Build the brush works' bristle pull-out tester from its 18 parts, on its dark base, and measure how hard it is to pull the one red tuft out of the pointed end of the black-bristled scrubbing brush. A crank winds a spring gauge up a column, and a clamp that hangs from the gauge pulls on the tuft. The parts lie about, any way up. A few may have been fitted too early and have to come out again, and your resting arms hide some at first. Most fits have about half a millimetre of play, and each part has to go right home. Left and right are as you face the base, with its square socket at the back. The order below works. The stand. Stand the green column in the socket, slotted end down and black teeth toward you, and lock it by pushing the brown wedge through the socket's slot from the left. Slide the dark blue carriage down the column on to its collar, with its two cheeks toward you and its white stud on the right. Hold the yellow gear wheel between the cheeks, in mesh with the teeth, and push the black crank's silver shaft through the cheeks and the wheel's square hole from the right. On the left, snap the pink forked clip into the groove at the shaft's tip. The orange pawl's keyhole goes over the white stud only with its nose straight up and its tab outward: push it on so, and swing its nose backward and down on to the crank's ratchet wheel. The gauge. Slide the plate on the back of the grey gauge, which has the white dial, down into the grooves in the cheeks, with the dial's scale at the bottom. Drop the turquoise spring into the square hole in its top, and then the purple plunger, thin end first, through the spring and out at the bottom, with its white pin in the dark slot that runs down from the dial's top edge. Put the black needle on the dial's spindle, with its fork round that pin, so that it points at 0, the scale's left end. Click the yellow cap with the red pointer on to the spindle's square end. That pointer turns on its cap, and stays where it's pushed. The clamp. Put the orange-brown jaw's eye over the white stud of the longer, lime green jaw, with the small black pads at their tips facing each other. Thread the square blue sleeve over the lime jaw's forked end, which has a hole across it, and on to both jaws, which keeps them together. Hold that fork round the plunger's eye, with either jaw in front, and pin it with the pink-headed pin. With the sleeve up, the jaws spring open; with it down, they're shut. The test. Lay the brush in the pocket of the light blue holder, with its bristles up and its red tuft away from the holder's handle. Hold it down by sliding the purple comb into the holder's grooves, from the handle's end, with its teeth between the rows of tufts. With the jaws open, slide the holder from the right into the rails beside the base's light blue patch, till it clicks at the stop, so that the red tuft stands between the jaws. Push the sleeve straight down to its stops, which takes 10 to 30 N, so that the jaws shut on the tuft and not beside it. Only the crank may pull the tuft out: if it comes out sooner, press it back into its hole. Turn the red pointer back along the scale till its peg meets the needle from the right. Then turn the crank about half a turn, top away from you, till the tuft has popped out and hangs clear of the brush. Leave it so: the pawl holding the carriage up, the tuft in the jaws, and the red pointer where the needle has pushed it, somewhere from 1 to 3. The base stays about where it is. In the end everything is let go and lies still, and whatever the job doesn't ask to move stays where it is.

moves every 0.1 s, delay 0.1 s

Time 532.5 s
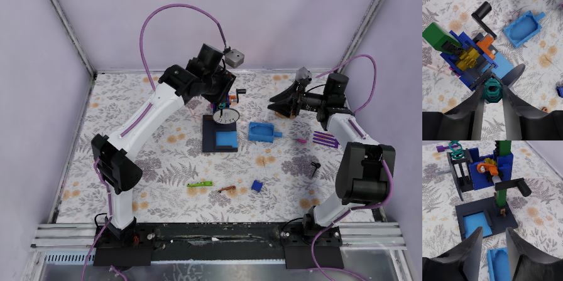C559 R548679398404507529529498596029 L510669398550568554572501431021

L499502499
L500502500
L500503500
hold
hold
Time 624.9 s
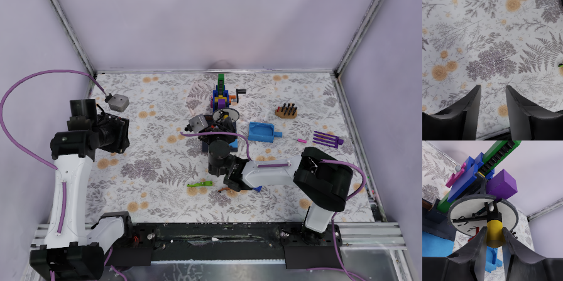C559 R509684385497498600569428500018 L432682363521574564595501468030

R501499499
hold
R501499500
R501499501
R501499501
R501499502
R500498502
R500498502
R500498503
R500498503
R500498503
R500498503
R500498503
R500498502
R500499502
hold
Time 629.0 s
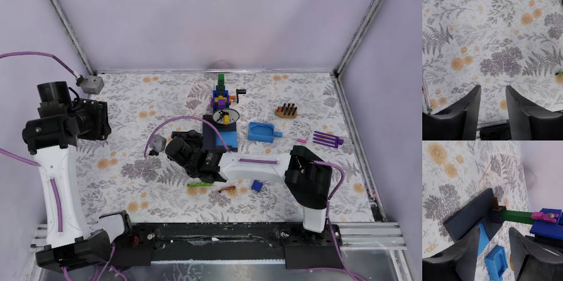C559 R479699375464547581521420556037 L423663363511572569599501484030

R505540480475493485500
R509538477474495485500
R512536475473496485500
R515533473473497486500
R520532471472498485500
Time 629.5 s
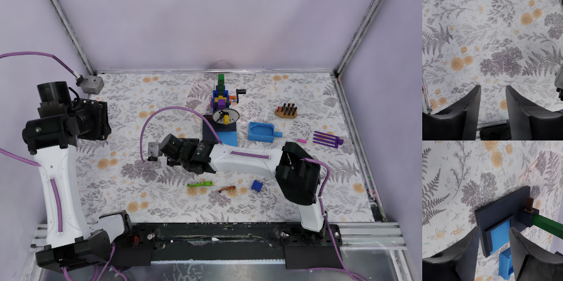C559 R478711369467573561504437578037 L423663363511572569599501484030

R524530468472500485500
R525527467472501485500
R527525465472502485500
R529522463472503485500
R530519463473504486500
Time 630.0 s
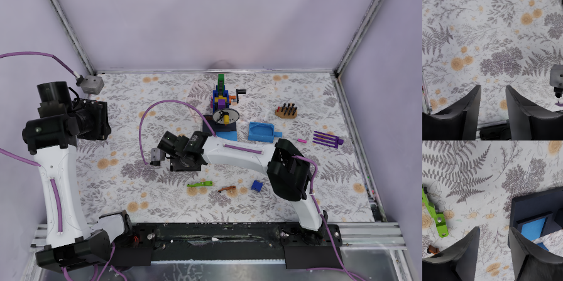C559 R483719361478591535495464593037 L423663363511572569599501484030

R529516464475504487500
R526512469479504488500
R522510473482504489500
R519508477485504491500
R518508480487504492500
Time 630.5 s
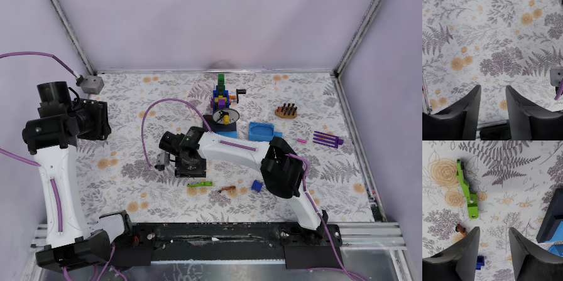C559 R489723352490599512496487599037 L423663363511572569599501484030

R517506482489503492500
R515507485491503493500
R513508487493502494500
R513509488494502494500
R513509490495502494500
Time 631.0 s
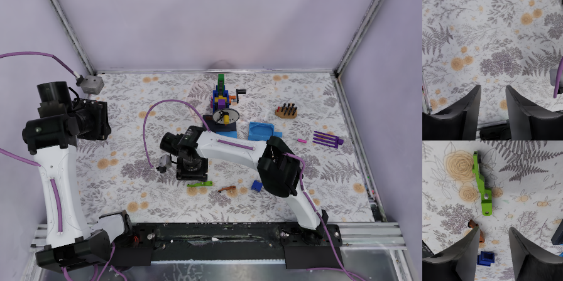C559 R490725349493600503498497600037 L423663363511572569599501484030

R513509491495502494500
R513509491496502494500
R513507492496502494500
R513506492497501494500
R513506492497501494500
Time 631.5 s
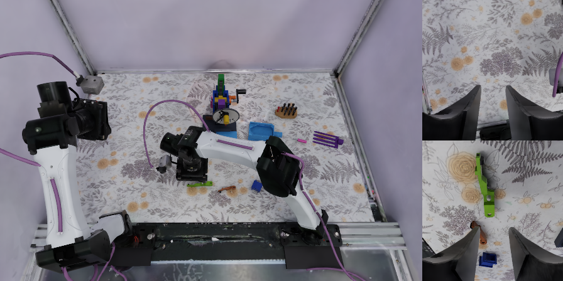C559 R490725348493600502499498600037 L423663363511572569599501484030

R513506492497501494500
R512506493497501495500
R511506494498501495500
R507504496498500497500
R503502498
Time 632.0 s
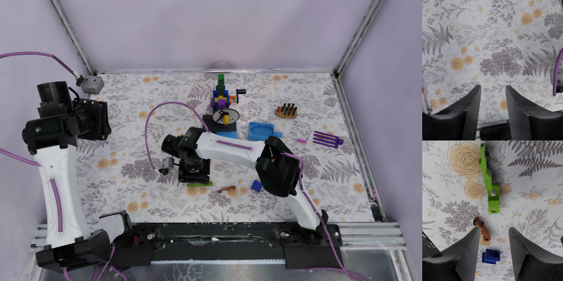C559 R493727347497600500500500600037 L423663363511572569599501484030

hold
hold
hold
R499509501
R499516501502499501500
R498520502
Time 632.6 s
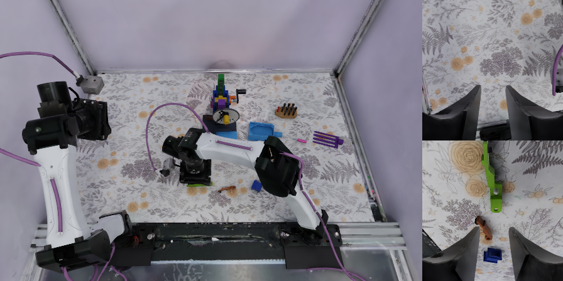C559 R495728346500600498500502600037 L423663363511572569599501484030

R494517504503499502500
R489513506504499504500
R489511507504499504500
R491511506503499503500
R491510505503499503500
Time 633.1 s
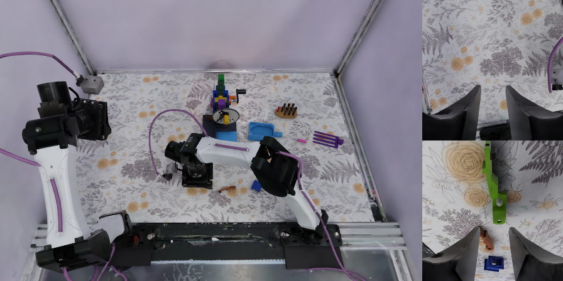C559 R496734346501600498500502600037 L423663363511572569599501484030

R492510505503499503500
R493510504503499503500
R493508504503499502500
R492507505503499502500
R492504505503499502500
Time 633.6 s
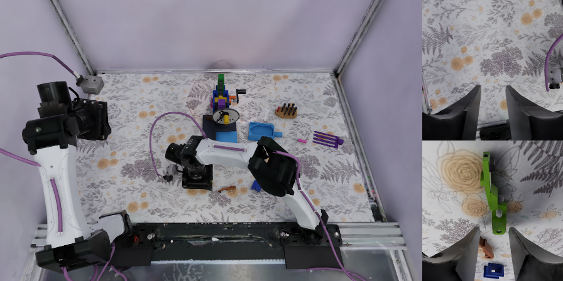C559 R496737346501600498500502600037 L423663363511572569599501484030

R492502505503499503500
R492500504503499503500
R493500504503499503500
R493499503503499503500
R495499504502499502500
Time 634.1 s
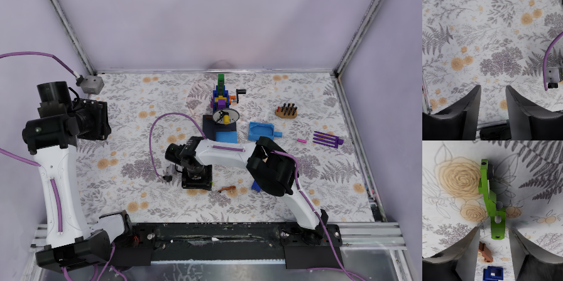C559 R495738346500600498500502600037 L423663363511572569599501484030

R497499503
R498498503
R498498502
R499498502
R499498502
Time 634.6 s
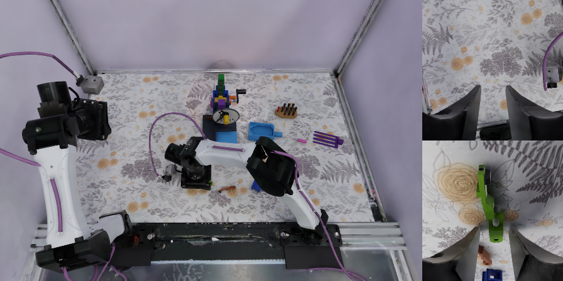C559 R494739347498600499500501600037 L423663363511571569599501484030

R499498502
R499498501
R499498501
R499498501
R499498501
R499498501
R499498500
R498498500
R498499500
R499499501
hold
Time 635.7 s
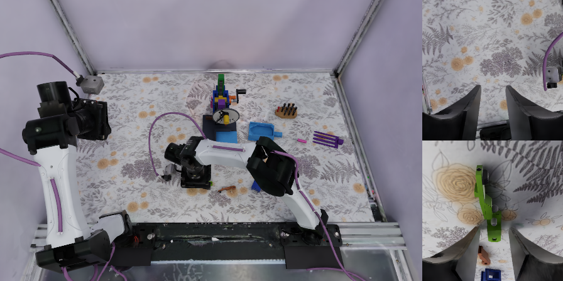C559 R494738347498600500500500600037 L422663363511571569599501484030

hold
hold
R500500499500500500470
R500500499500500500470
R500500500500500500480
R501500500500500500493
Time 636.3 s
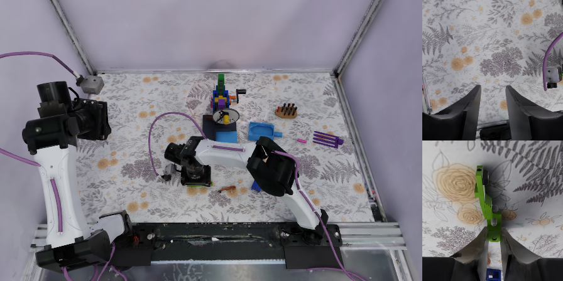C559 R494738347498600500500500600015 L422663363511571569599501484030

R501500500500500500493
R501500500500500500493
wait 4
R500496499
R500492499
R500482499
R500473500
R500461502500494501490
R501453503501488501490
R504453504500481500490
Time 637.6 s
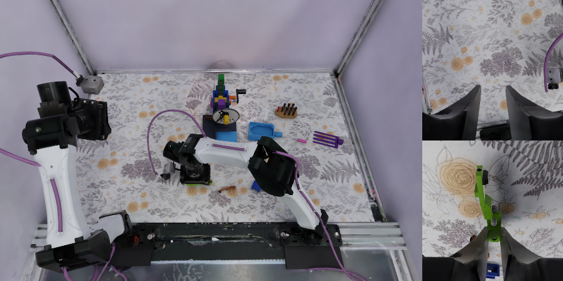C559 R493734347498600500497500600015 L422663363511571569599501484030

R506456504500477500490
R508465504500474499490
R509473503500472498490
R507478503500471498490
R505480505500470499490
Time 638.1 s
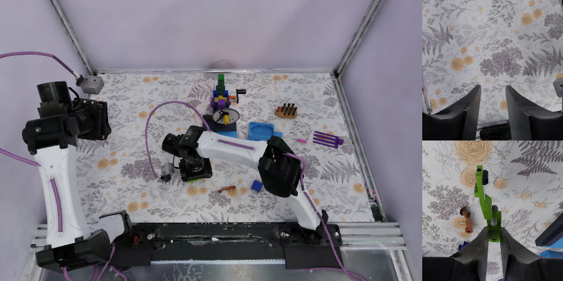C559 R494724349499600499471500596015 L422663363511571569599501484030

R503482506500470500490
R502484506500470501490
R501489506500470501490
R502494505500470501490
R503501504500470500490
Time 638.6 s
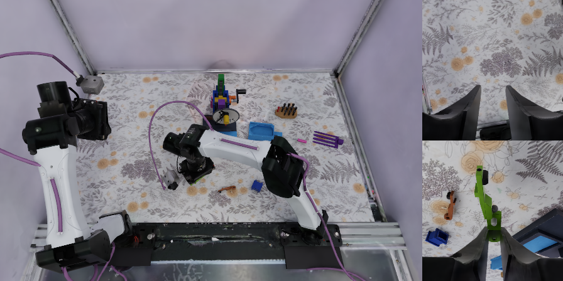C559 R495721351499600499439501579015 L422663363511571569599501484030

R503507503499470500490
R501513504500470501490
R498517505500471502490
R498519504500476502490
R497517505500482503490
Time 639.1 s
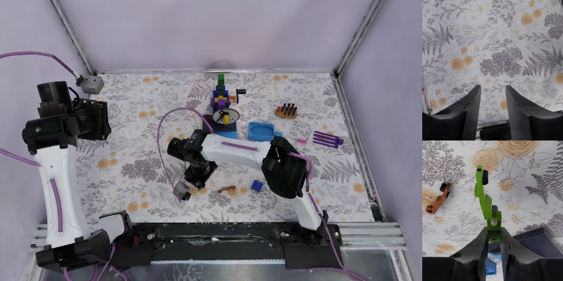C559 R497727351503600497416504554015 L422663363511571569599501484030

R497514504500487503490
R498511504500491503490
R498509503500494502490
R499508502500497502490
R500509501
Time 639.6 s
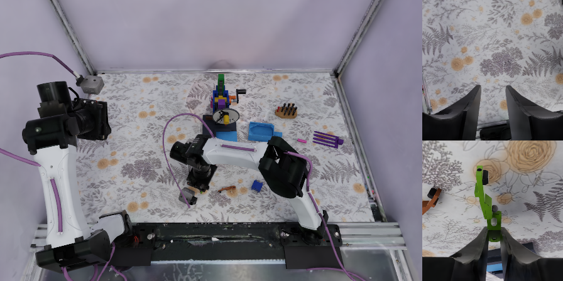C559 R496732352501600498409502540015 L422663363511571569599501484030

R502511500
R502511500
R502511500
R503509500
R504508499
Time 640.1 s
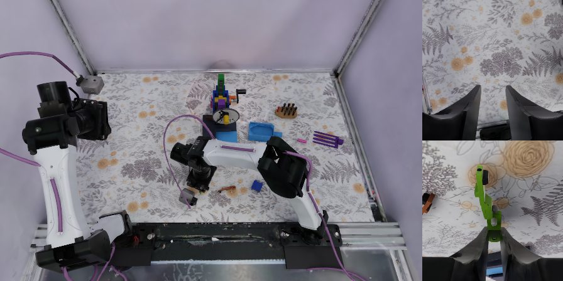C559 R495734353499600499408500539015 L422663363511571569599501484030

R505507499
R505507498
R505507498
R505507498
R505506499
R504505499
R502504499
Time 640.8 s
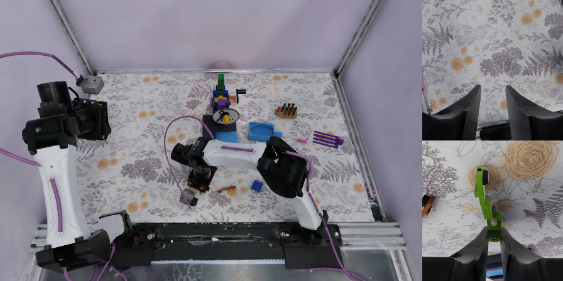C559 R496735353500600499408500540015 L422663363511571569599501484030

R501503499
R500503499
R500502499
hold
hold
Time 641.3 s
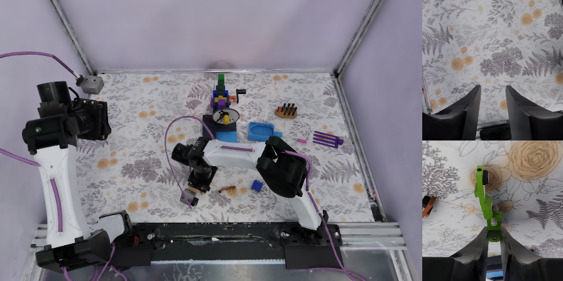C559 R496736353500600499408501540015 L422663363511571569599501484030

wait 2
R499502500
R500505500
R500506500
R500506500
R500505500
R500505500
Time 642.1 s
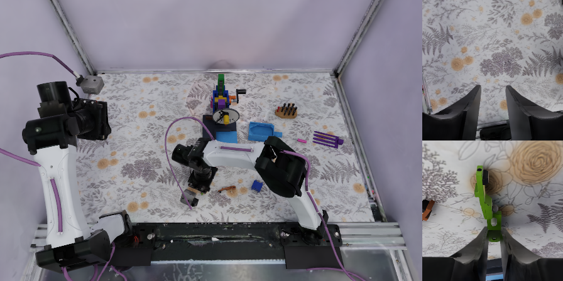C559 R497737353501600498408501540015 L422663363511571569599501484030

R500504500
R500505500
R500503500
R500503500
R501503500
R501503500
R501503500
R501503500
R500500500
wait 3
R499500500500500500524
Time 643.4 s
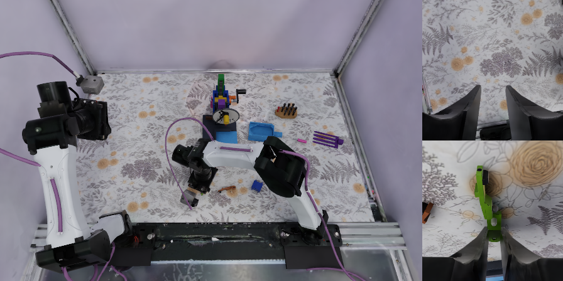C559 R496738353501600499408501540015 L422663363511571569599501484030

R499499501500500500524
R498499501501500501521
R498496501
R497492502
R497488502
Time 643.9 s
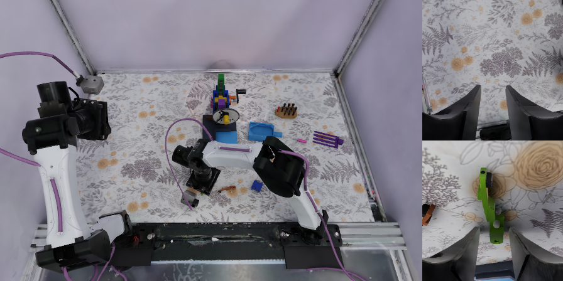C559 R497739352502600498408503540037 L422663363511571569599501484030

R497477502
R497467502
R499458498501506502500
R502451495501511503500
R507453489501519503500
R511455484502524503500
R511460481502528503493
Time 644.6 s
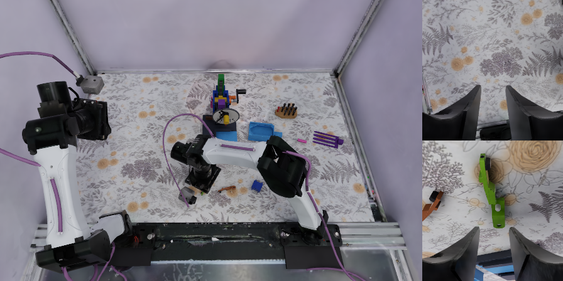C559 R498732352503600498412503548037 L422663363511571569599501484030

R511466479502530503493
R511472477502531503495
R512476476501531503500
R514481476501531502500
R514485477501530502500
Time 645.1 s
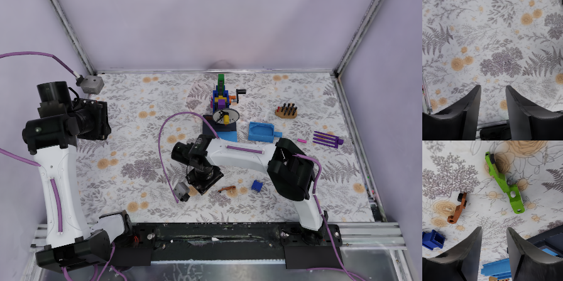C559 R501727346501600498432502574031 L422663363511571569599501484030

R510486481501523502500
R507488484502520503500
R503489487502517504500
R502490488503515504500
R499490491503512505500
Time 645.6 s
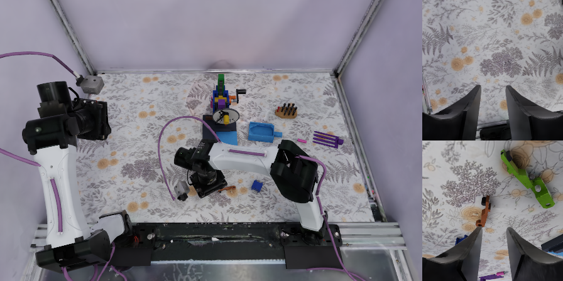C559 R505728341503600497453504588031 L422663363511571569599501484030

R497491493503509505500
R497492495503507506500
R496492496503506506500
R496490496503504506500
R494486497503503506500
